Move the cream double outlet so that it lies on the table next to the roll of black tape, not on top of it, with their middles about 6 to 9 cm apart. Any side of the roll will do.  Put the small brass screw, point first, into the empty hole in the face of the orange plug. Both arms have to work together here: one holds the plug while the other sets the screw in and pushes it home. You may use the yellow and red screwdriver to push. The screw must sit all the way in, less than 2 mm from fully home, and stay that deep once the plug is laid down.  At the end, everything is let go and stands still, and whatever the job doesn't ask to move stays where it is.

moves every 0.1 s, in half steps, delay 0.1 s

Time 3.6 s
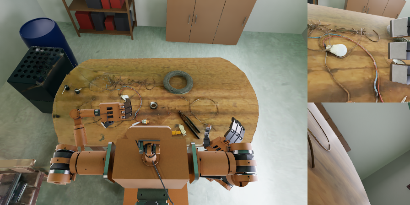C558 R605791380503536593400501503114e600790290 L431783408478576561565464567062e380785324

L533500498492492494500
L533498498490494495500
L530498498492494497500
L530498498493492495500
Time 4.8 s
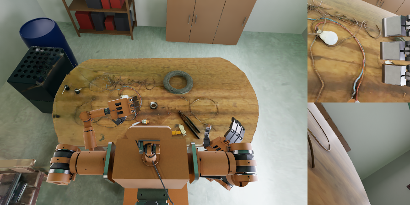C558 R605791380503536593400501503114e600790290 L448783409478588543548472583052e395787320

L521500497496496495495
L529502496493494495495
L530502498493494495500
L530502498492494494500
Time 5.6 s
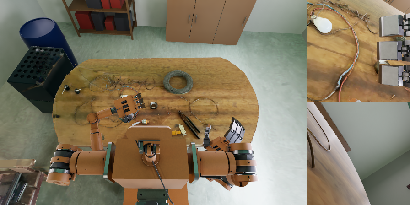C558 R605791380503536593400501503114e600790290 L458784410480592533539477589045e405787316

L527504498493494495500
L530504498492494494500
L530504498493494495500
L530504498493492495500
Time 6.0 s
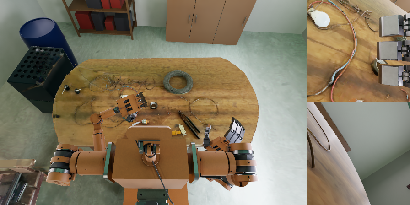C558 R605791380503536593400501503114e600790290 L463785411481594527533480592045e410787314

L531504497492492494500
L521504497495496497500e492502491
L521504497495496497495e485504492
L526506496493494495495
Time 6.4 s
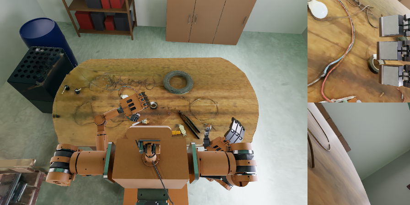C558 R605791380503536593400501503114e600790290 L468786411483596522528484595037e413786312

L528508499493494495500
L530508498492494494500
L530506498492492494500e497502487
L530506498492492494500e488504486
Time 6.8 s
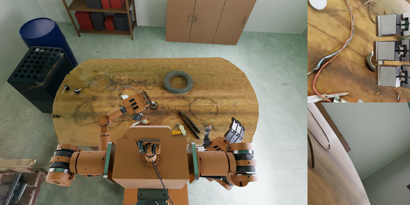C558 R605791380503536593400501503114e600790290 L474787412486598515522488597038e415786310

L521504497495496497500
L520506496495496497500
L524508498493494495500
L530510498493494495500e494502490
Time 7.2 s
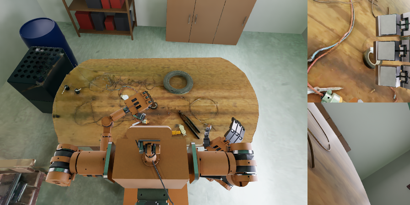C558 R605791380503536593400501503114e600790290 L477789413487599511518492598038e415786309

L530510498493492495500e485504492
L524510500493492495500
L527508498493494495500
L524506498495494494500
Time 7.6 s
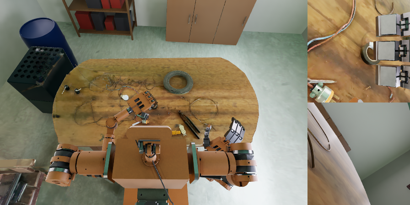C558 R605791380503536593400501503114e600790290 L484791413490599504511497599038e415786307

L524506498495494494500e486504496
L526508496493494495500e480504501
L526510499493494495500
L528510499492494494500
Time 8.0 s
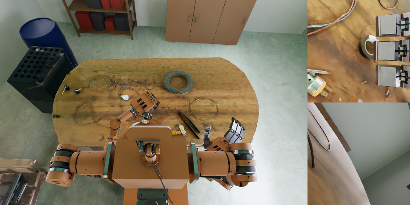C558 R605791380503536593400501503114e600790290 L489794414494600499506502600038e416785306

L529508496493492495500
L526508496493494495500e487502500
L523506496493496495500e475506508
L513502497
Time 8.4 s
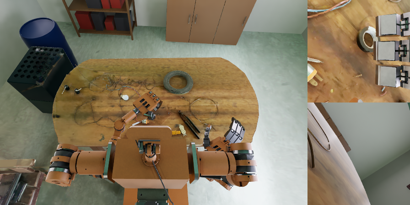C558 R605791380503536593400501503114e600790290 L494796413497600493502507600038e418785306

L513502500497496497500
L517504498496496495500
L517504496496496495500e484504506
L515504495495496497500e477506510
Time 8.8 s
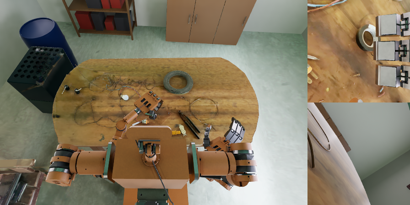C558 R605791380503536593400501503114e600790290 L496796414499600491499509600038e418785306

L513504497
L513502497499498498500
L513502497497498497500
L513502497497498497500e487502506
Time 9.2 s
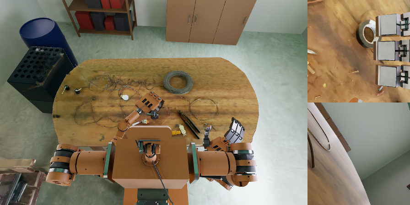C558 R605791380503536593400501503114e600790290 L499798415500599489497511599038e415785308

L510500496e481504509
L509502495499498498500
L509502495
L509500495497500497500
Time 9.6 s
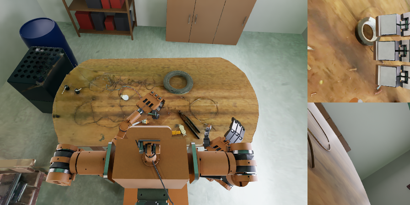C558 R605791380503536593400501503114e600790290 L500798415501599488495512599038e414785309

L507500496e487502509
L507500496499498498500e484502509
L506500495
L505500496499500498500
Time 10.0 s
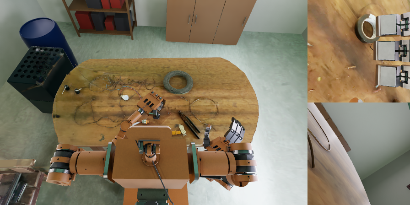C558 R605791380503536593400501503114e600790290 L502798415502599486494514599038e413785310

L507500496
L507500496499498498500
L508500493
L508500493497500497500e487502506
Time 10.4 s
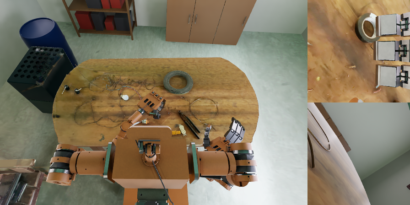C558 R605791380503536593400501503114e600790290 L502799415503599486493515599038e413785310

L506500495e485502510
L506500498
L507500496499498498500
L505500496
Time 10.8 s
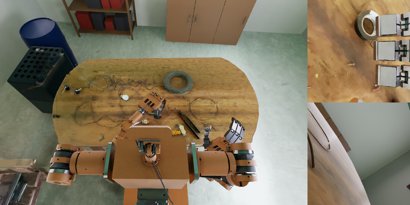C558 R605791380503536593400501503114e600790290 L503799415504599485493516599038e412785311

L503498495e490502504
L503498495e490502504
hold
L502498496
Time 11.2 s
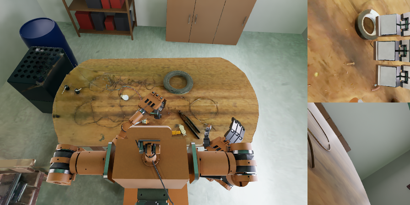C558 R605791380503536593400501503114e600790290 L503799415504599485492516598038e412785311

L502498496
hold
hold
hold
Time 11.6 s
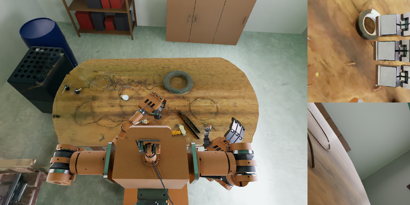C558 R605791380503536593400501503114e600790290 L503800415504599484492516598038e413785310

hold
L503506497500486500500
L505510496500470500500
L506510495500466500500
L508512493500466500500
L508512493499466498500
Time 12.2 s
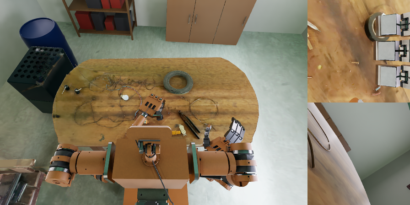C558 R605791380503536593400501503114e600790290 L505801414508599486470516594038e423782299

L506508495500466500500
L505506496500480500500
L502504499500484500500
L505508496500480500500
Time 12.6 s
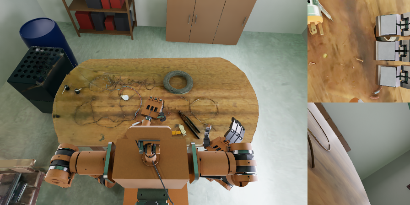C558 R605791380503536593400501503114e600790290 L506803413511599487455516588038e429779294

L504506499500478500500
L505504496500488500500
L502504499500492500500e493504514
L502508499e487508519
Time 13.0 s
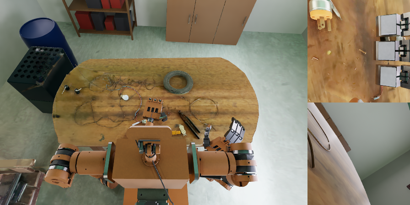C558 R605791380503536593400501503114e600790290 L506805412511599488445516582038e433777293

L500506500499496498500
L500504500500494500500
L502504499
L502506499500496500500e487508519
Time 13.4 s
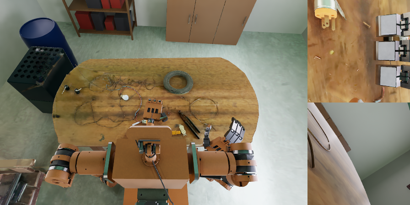C558 R605791380503536593400501503114e600790290 L506806412512599488442517579038e432778295

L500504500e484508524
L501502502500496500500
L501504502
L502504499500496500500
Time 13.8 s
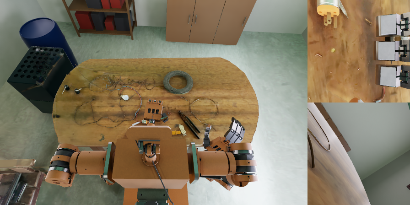C558 R605791380503536593400501503114e600790290 L507807412512599489440516578038e430779298

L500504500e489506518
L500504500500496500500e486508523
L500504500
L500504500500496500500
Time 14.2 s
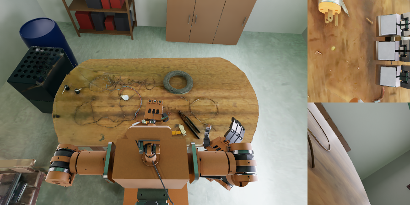C558 R605791380503536593400501503114e600790290 L507808412513599489437516576038e430779301

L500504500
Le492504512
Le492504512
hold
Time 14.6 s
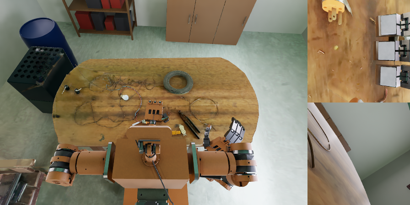C558 R605791380503536593400501503114e600790290 L507808412513599489437516576038e429779302

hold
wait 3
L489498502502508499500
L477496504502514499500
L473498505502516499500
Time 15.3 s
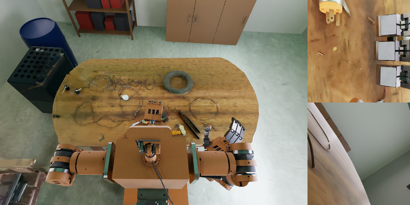C558 R605791380503536593400501503114e600790290 L506808412513599489440516578038e425781303

L476494505502516499500e444520514
L476498505501516502500e442518518
L474498507502518499500
L473496505502518499500
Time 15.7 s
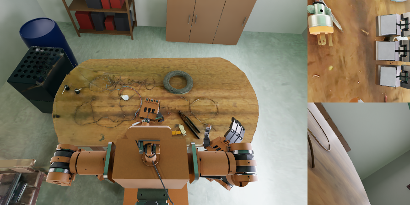C558 R605791380503536593400501503114e600790290 L500807413511599489451515586038e413785305

L473496505500516500500
L477498504500514500500
L480500504502514499500
L481500503502512499500
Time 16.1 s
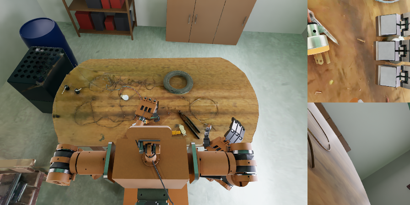C558 R605791380503536593400501503114e600790290 L495807414510599488461515591038e404787307

L483500504501510502500
L484500503501510502500
L487500503500510500500
L490500504500506500500
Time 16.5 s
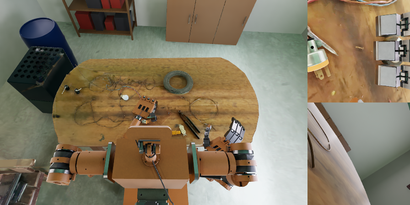C558 R605791380503536593400501503114e600790290 L491807415509599488468514594038e397787310

L491502502500504500500
L491504502500506500500
L491504502500506500500
L491502502502506499500
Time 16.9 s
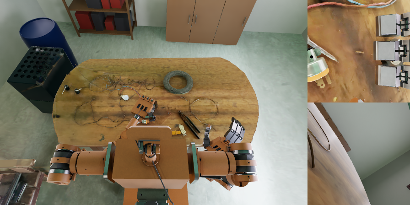C558 R605791380503536593400501503114e600790290 L489808416509599488471514595038e392787312

L491502502
L490504504501504502500
L494502502
L494502502501504502500
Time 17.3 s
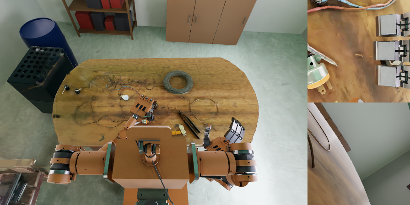C558 R605791380503536593400501503114e600790290 L488807416510599488474514596038e387786316

L494502500
L494502500500504500500
L496502501
L494502502
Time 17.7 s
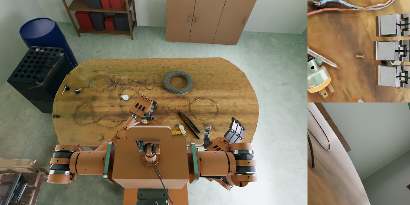C558 R605791380503536593400501503114e600790290 L487807416510599488477514596038e384785318

L496502501501502502500
L496502501501504502500
L496502501
L494502502500502500500
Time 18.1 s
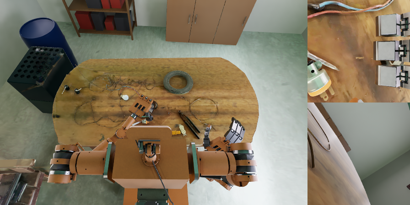C558 R605791380503536593400501503114e600790290 L486808417509599488479513597038e381784320

L496502501
L494502502501504502500
hold
hold
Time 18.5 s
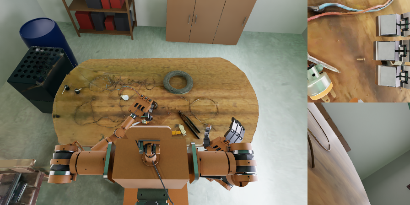C558 R605791380503536593400501503114e600790290 L485808417509599488481513597038e378783322

hold
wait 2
L499502498
L497506497
L497506497
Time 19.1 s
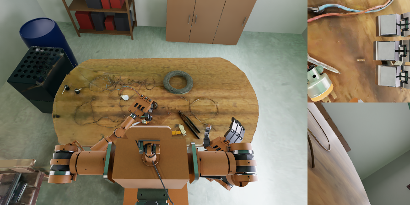C558 R605791380503536593400501503114e600790290 L485808416509599488481513597038e378783323

L497506500
L498506501
L498506501
L500506500
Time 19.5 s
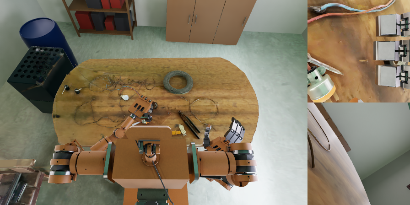C558 R605791380503536593400501503114e600790290 L485810416509599488481513597038e376782324

L500506500
L500504500
hold
L500504500
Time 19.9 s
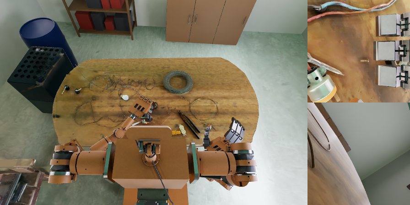C558 R605791380503536593400501503114e600790290 L485811416508599488481513597038e376782324

L500506500
L498506501
L498504501
L500504500
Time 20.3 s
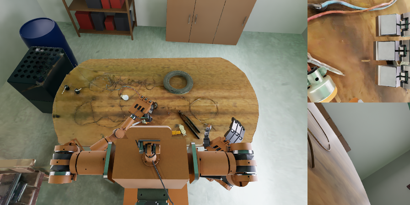C558 R605791380503536593400501503114e600790290 L485812416508599488481513597038e375782325

L499504498
L500504500
L500504500
hold
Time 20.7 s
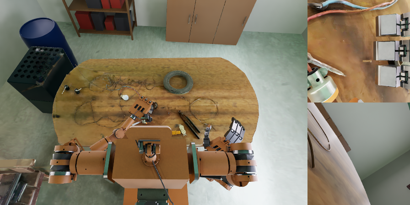C558 R605791380503536593400501503114e600790290 L485813416508599488481513597038e375781325

hold
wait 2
L498502504
L498502507
L500500506
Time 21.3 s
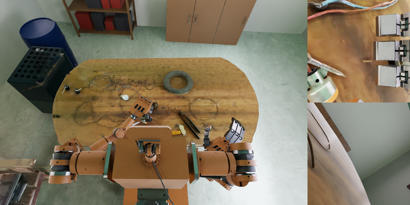C558 R605791380503536593400501503114e600790290 L485813417509599488481513597038e375781326

L501502502
L500506500
L500506500
L500504500
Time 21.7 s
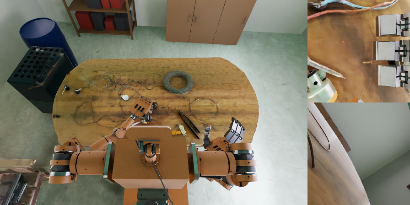C558 R605791380503536593400501503114e600790290 L485814417509599488481513597038e375781327

L500504500
L500504500
hold
L500504500
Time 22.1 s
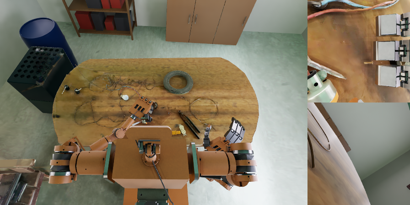C558 R605791380503536593400501503114e600790290 L485814417509599488481513597038e375781328

L500504500
L498506501
hold
hold
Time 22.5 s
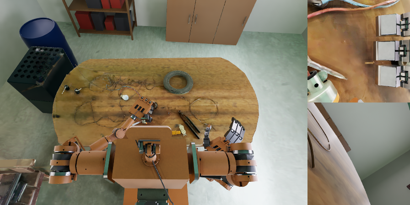C558 R605791380503536593400501503114e600790290 L485815417509599488481513597038e374780328

L500504500
L502504499
hold
hold
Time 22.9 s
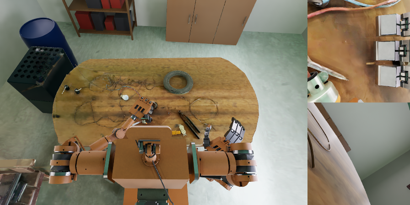C558 R605791380503536593400501503114e600790290 L485816417509599488481513597038e374780328

hold
hold
L500502500
L500504500
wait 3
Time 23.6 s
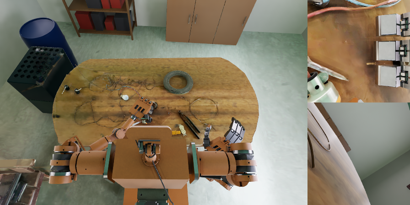C558 R605791380503536593400501503114e600790290 L485816417509599488481513597038e374780328

hold
L500498500
L498496501
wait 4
L500498500
L500496500
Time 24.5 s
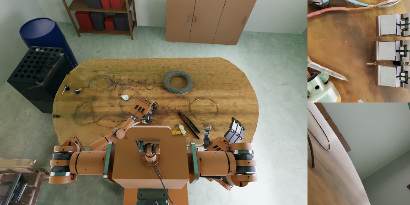C558 R605791380503536593400501503114e600790290 L485816417508599488481513597038e374780328

hold
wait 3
L502500499
L503500497
L503498497
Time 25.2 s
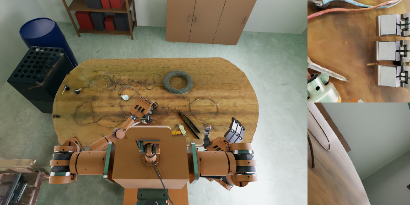C558 R605791380503536593400501503114e600790290 L485816417508599488481513597038e374780328

L503500497
L504500499
hold
hold
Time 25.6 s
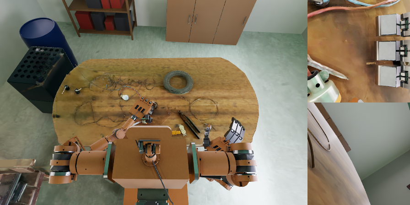C558 R605791380503536593400501503114e600790290 L485816417508599489481513597038e375780328

hold
hold
hold
L502502499
hold
L503500500
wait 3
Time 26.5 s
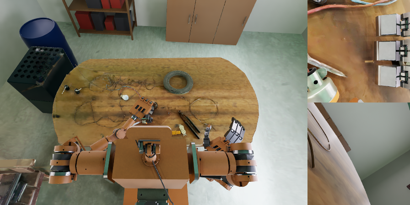C558 R605791380503536593400501503114e600790290 L486816417508599488481513597038e375781328

hold
hold
hold
L498502501
L498502501
L500504500
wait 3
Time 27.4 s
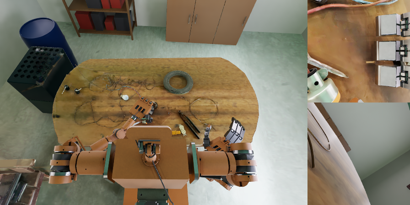C558 R605791380503536593400501503114e600790290 L486816417508599488481513597038e375781328

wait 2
L499502498
L500502497
hold
L502502499
hold
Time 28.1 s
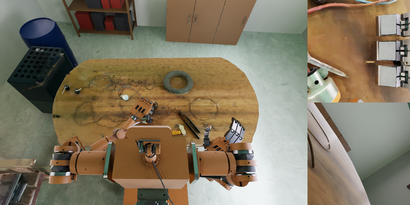C558 R605791380503536593400501503114e600790290 L486816417509599488481513597038e375780328

L502504499
L502504499
L500504500
L500504500
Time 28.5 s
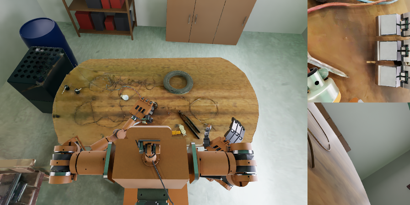C558 R605791380503536593400501503114e600790290 L486817417509599489481513597038e375780328

L500506500
L500504500
hold
hold
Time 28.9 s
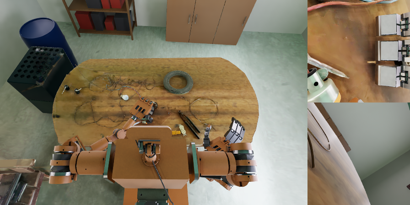C558 R605791380503536593400501503114e600790290 L486817417509599489481513597038e375780329

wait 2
L499502498
L499504498
L499504498
L500502500
L502502499
hold
